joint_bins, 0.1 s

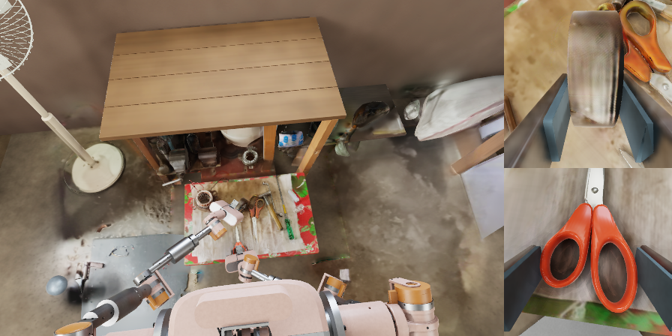R joints 114 -107 -147 -44 -20 50 62, 375 28 17, 57 8 -82, 13 -99 0, 65. L joints -111 -99 146 -51 -4 36 -15, 570 20 83, 44 -38 -81, -67 -74 -1, 29. Camera 1 -23 1516, 48 -3 -88, -10 -99 -2

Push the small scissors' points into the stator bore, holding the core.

128 128 128 128 128 128 128 196 128 128 128 128 128 128 128 82
